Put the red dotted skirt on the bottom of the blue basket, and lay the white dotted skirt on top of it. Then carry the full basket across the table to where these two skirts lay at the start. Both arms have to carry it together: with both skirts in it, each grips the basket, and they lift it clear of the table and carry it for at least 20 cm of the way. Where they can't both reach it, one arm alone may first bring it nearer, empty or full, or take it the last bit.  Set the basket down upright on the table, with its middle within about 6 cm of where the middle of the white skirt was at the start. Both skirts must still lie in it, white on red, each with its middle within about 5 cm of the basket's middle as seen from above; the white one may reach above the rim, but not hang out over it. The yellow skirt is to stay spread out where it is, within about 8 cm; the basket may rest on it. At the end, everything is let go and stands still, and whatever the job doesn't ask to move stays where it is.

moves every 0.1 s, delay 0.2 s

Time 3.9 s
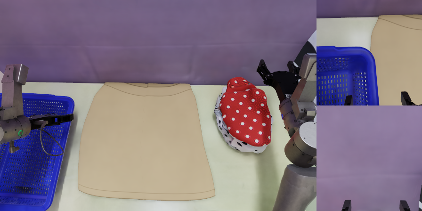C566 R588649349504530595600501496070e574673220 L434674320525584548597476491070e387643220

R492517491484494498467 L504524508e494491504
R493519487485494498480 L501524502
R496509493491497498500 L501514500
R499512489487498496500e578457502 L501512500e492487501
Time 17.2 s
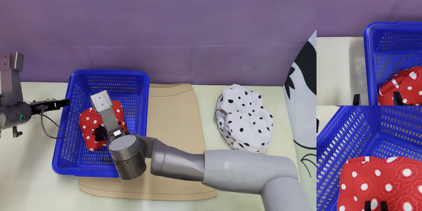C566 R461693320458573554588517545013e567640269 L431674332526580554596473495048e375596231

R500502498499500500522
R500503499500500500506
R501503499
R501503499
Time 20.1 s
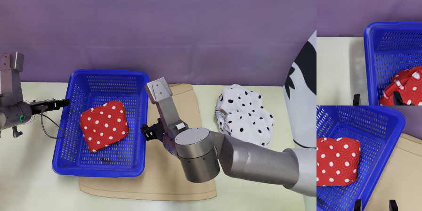C566 R502669312466579551590512542040e603621263 L431674332526580554596473495048e375596231

R522494501e518486489
R521493503501500499500e516485489
R528495504501500498500
R535496506501501498500
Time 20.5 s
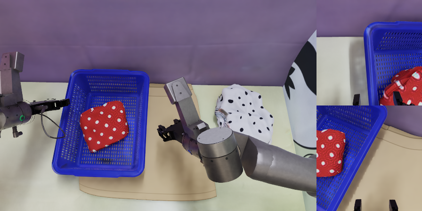C566 R514669311467580550590511542040e612618256 L431674332526580554596473495048e375596231

R522496504
R522495505501500499500
R527495506500499499500
R535494510501501498500
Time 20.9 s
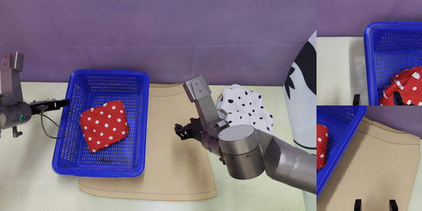C566 R525670312470582549591509541040e619615249 L431674332526580554596473495048e375596231

R523494509
R524495510501501499500
R530496510500500499500
R539496513501502498500
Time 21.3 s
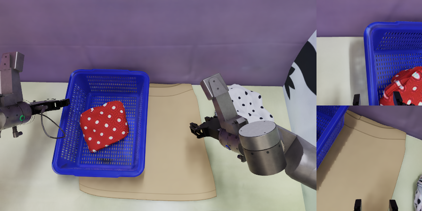C566 R536670313471583548591507542040e624613241 L431674332526580554596473495048e375596231

R524495510e506501487
R524495510501502498500e505501488
R530497509
R538497512500501498500
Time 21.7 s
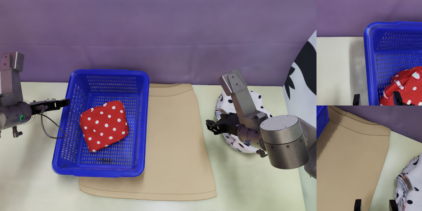C566 R548670315474584548591505541040e628612234 L431674332526580554596473495048e375596231

R526497509
R525495510501502499500
R530495510501501498500
R536495511
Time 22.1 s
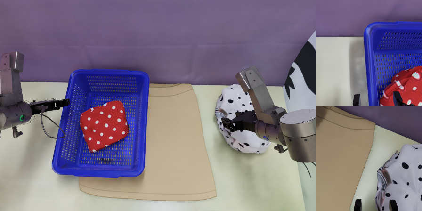C566 R559671317475585546591504541040e630611228 L431674332526580554596473495048e375596231

R525495509
R521495508500501499500
R519495508
R519494509501501499500
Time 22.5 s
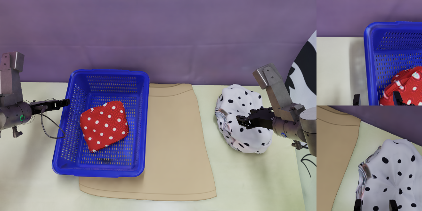C566 R570671319477586546591503540040e632610224 L431674332526580554596473495048e375596231

R516495507
R512495507501501499500
R511495506
R509495505e501492499
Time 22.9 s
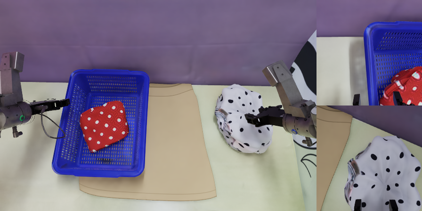C566 R576671320479587545592502540040e632609222 L431674332526580554596473495048e375596231

R509496505e501491499
R510495506
R509494507502501499500
R506495506
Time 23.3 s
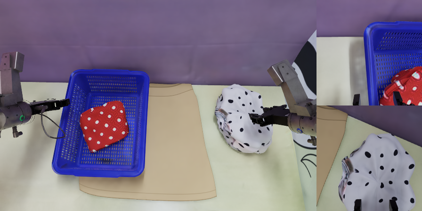C566 R580671320479587545592502540040e632607221 L431674332526580554596473495048e375596231

R502495504
R501496504
R501496504
R500496503
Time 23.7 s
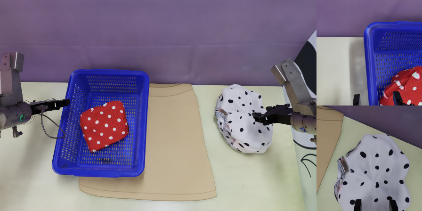C566 R581671321480587545592501539040e632607221 L431674332526580554596473495048e375596231

R500495504
R500496503
R500497502
hold
hold
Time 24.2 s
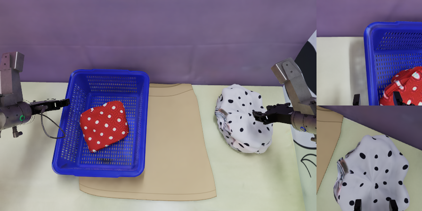C566 R581670321480587546592500539040e632607221 L431674332526580554596473495048e375596231

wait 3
R496513506500499500500
R492526512
R493526506
R495528503498498499500
R496533506
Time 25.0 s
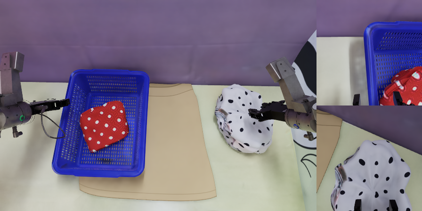C566 R580675325480586547592500540040e631608224 L431674332526580554596473495048e375596231

R495528501
R497525498
R499527500
R500528497
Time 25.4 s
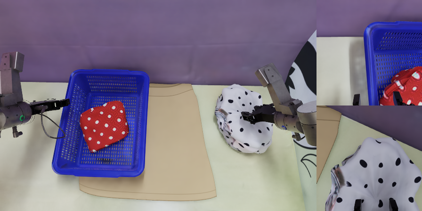C566 R578685328479586546591500541040e630611228 L431674332526580554596473495048e375596231

R500522496
R500514496498500500460
R501511494498500500460
R501510493498500500474
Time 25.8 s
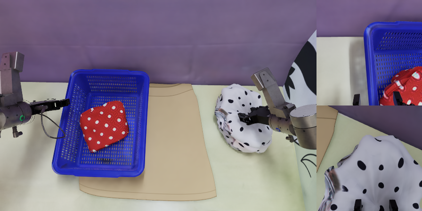C566 R578691329479585548591499541033e629613230 L431674332526580554596473495048e375596231

R501509493497500500486
R501509493497499499487
R502508493497499499487
R501492493
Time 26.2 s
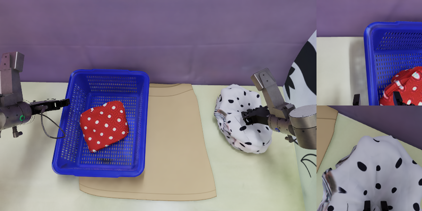C566 R578692329479585548591500541014e629613230 L431674332526580554596473495048e375596231

R501477494
R499457498
R496443503
R497438504503500501490
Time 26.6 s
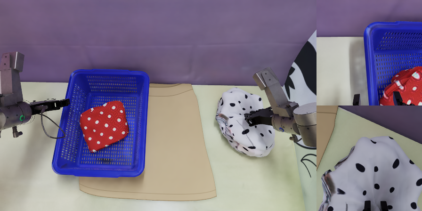C566 R579687326480588543591501541013e630611229 L431674332526580554596473495048e375596231

R497438504503499500490
R497461504503499500490
R496483504503499500490
R496497499
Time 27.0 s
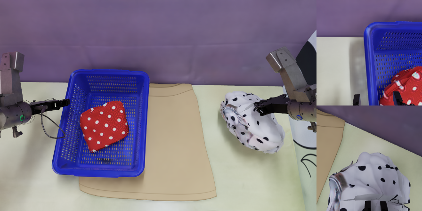C566 R579666327480587544591501540013e631606228 L431674332526580554596473495048e375596231

R497497499
R497497500
R497497500
R497498500
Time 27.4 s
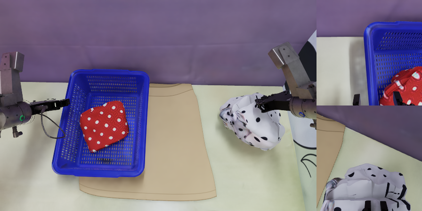C566 R579664327480587545591500541013e631605228 L431674332526580554596473495048e375596231

R498499500
hold
hold
hold
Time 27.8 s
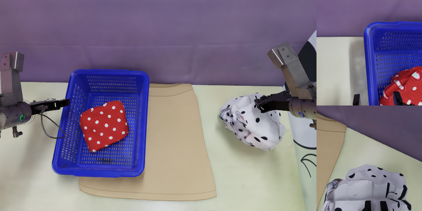C566 R578664327480587545591500541013e631605228 L431674332526580554596473495048e375596231

hold
hold
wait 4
R494493500501500501490
R489487499
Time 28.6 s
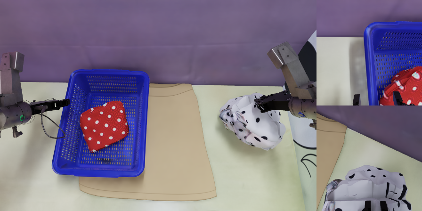C566 R578664327480587545591500541013e631605228 L431674332526580554596473495048e375596231

R481479499502500502490
R475474498502501503490
R467468497503500504490
R462464497504500504490e496484510
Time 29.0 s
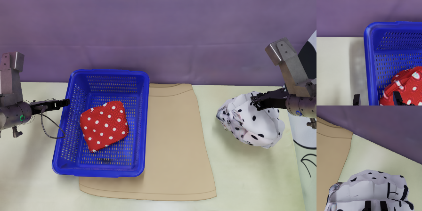C566 R572658327478585547592502540012e630604229 L431674332526580554596473495048e375596231

R457464498505500505490e494481513
R456466497505500504490
R460475496504500503490
R465482497504500503490
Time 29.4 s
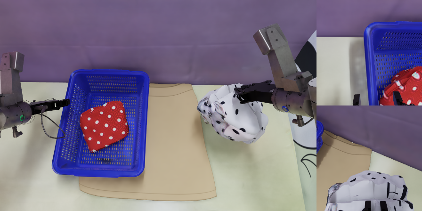C566 R556644326472581552592506539012e629599234 L431674332526580554596473495048e375596231

R470486497503500503490
R468488497503500503490
R466489497503500504490
R469493496502500503490
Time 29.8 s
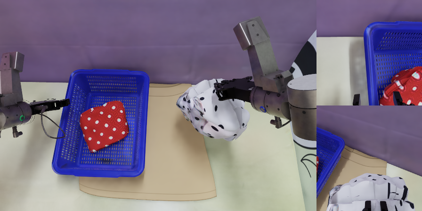C566 R542636325469576557592509539012e625596240 L431674332526580554596473495048e375596231

R470496497503500503490
R466498497503500504490
R470500496502500503490
R469502495502500503490e485511521
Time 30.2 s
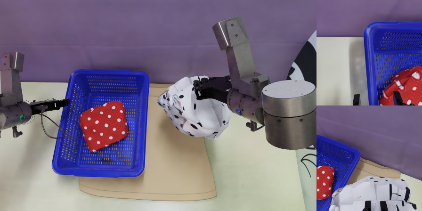C566 R528633325465571561592512538012e621594247 L431674332526580554596473495048e375596231

R466502496503500504490e482514523
R468504495501499504490
R469503495501500503490
R466501497503501503490
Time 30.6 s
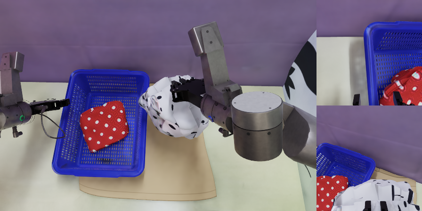C566 R515632324462567564591515538012e615597255 L431674332526580554596473495048e375596231

R470503497502500503490
R470504496502500503490
R468503498503501503490
R471504498502500503490e476509517
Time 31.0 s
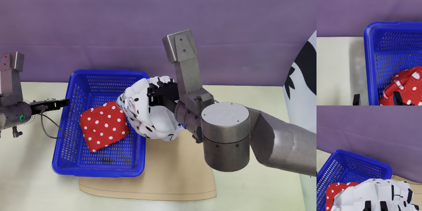C566 R502632323459562567590518539012e607598263 L431674332526580554596473495048e375596231

R472504500501501503490e475508516
R469503501502502504490
R471503500502501503490
R471505499501501502490
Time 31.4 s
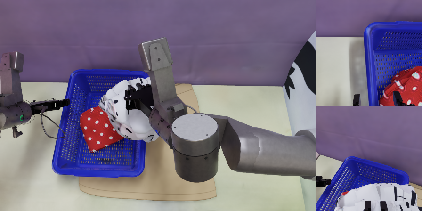C566 R489631321456556570590521539012e597601270 L431674332526580554596473495048e375596231

R468503501502502503490
R479503500e480491507
R483504501e482487505
R480500504502501500490
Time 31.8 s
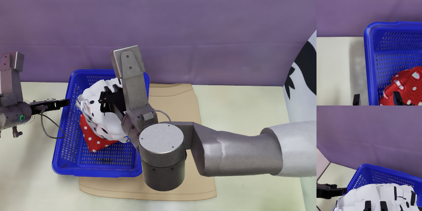C566 R477632320454552572589524539012e586602275 L431674332526580554596473495048e375596231

R478509501501501499490
R482518502499502498490
R487529502498502497490e478497504
R491536503497503496490e481498503
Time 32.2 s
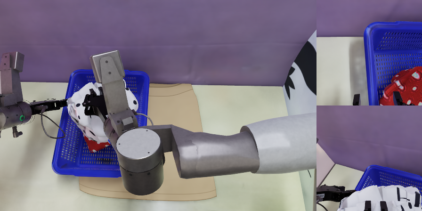C566 R468633320454551573589524539012e578599277 L431674332526580554596473495048e375596231

R497527504498502496490
R500527504498502497490
R501534504498503496490
R501534503498502496490
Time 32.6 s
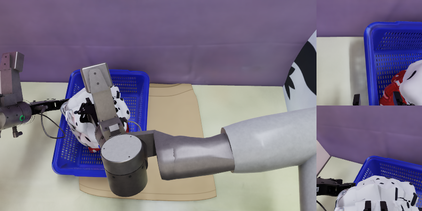C566 R464644320458555572590522537012e571600279 L431674332526580554596473495048e375596231

R500534503498502496490
R501534504498503497490
R501533503498502497490
R502521503498501497490
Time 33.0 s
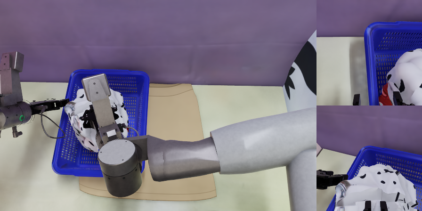C566 R463657320462559571592518535012e567604279 L431674332526580554596473495048e375596231

R502517504498502498490
R501517504499502498490
R501518503
R502516503499501498490
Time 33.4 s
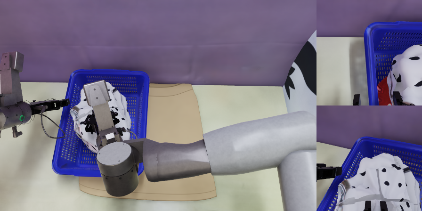C566 R463665320464561570593517533012e564607279 L431674332526580554596473495048e375596231

R503514503499502498490
R503512503
R503512503499501498490
R504512504
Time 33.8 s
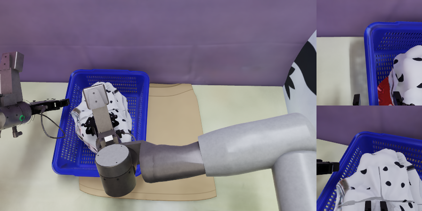C566 R462669320465562570593516533012e562609279 L431674332526580554596473495048e375596231

R504513504499502498490
R504511503499502498490
R504507503499501498529
R504504504500501499529
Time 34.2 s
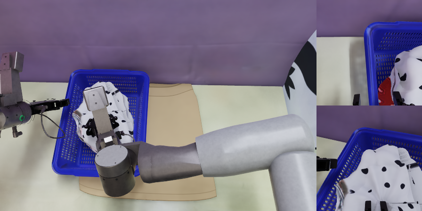C566 R462672320466563570593515532012e561610279 L431674332526580554596473495048e375596231

R504503504500501499522
R504504504500502499506
R504504504
R503503502
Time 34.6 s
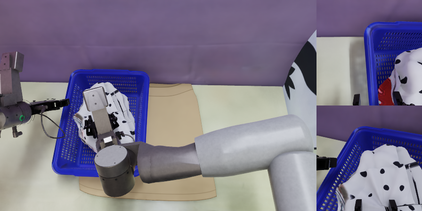C566 R462672320466563570594515532039e561610279 L431674332526580554596473495048e375596231

R502502501
R502502501
hold
hold
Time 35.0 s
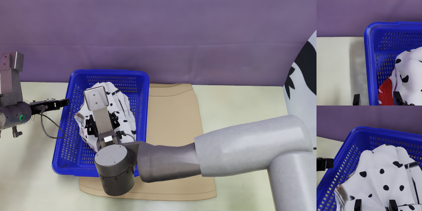C566 R463673321467563570594514531040e561611279 L431674332526580554596473495048e375596231

hold
hold
hold
hold
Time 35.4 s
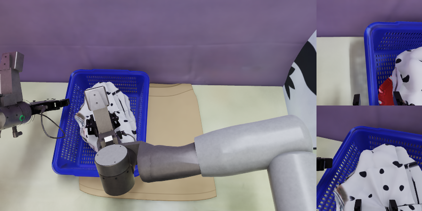C566 R463673321467563570594514531040e561611279 L431674332526580554596473495048e375596231

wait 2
R513483498496503501500
R526466496492507503500
R531469496493507504505
R531484494495505504505
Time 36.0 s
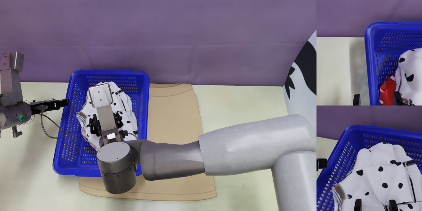C566 R468670320470567568595516526040e564610279 L431674332526580554596473495048e375596231

R533493492494505503500
R519494494496503502500
R518495496497503503500
R525498493495504503500
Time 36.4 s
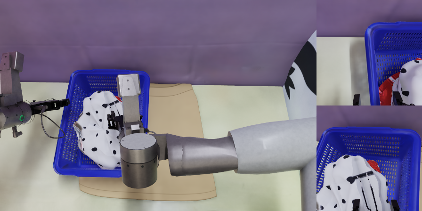C566 R481665319474572564597522514044e577607277 L431674332526580554596473495048e375596231

R529499494494505503500e527496492
R519498495496503503500e519495494
R510503497497502502500
R504510496497502502500
